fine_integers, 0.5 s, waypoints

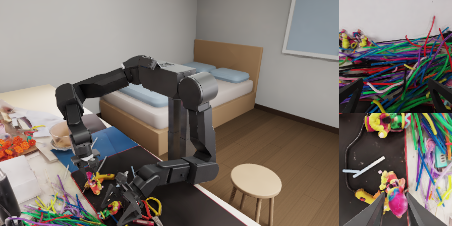R 401 -8 107, -1 17 -98, 99 -13 -3, 33. L 439 232 116, 92 1 -38, 1 -100 -1, 99. Camera 684 778 730, -61 -67 -41, -74 67 0
40096,-837,10715,-22516,-19793,-1612,3253,43909,23192,11642,-25978,-46,-17404,9904

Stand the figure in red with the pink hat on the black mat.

40049,-851,10671,-22488,-19821,-1607,2252,44006,22993,11760,-25973,-52,-17409,9899
